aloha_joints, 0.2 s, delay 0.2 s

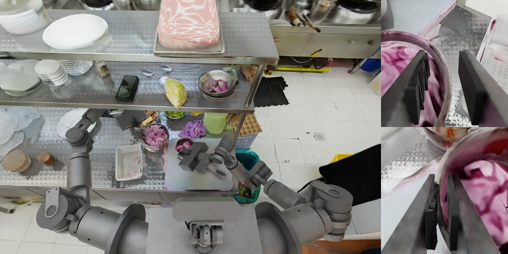R joints 142 -97 -124 -91 21 93 6, 393 91 133, 41 62 -67, 83 -56 -1, 6. L joints 0 55 10 -40 45 -112 -65, 495 320 170, -63 -44 -64, -57 82 1, 23. Camera -102 37 1184, 55 -1 -84, -1 -100 0
[0.002, 0.958, 0.172, -0.698, 0.792, -1.955, -1.130, 0.24, 2.470, -1.692, -2.167, -1.586, 0.368, 1.631, 0.100, 0.07]

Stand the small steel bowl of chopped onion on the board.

[0.002, 0.958, 0.172, -0.698, 0.792, -1.955, -1.130, 0.23, 2.452, -1.591, -2.115, -1.692, 0.300, 1.700, 0.180, 0.00]
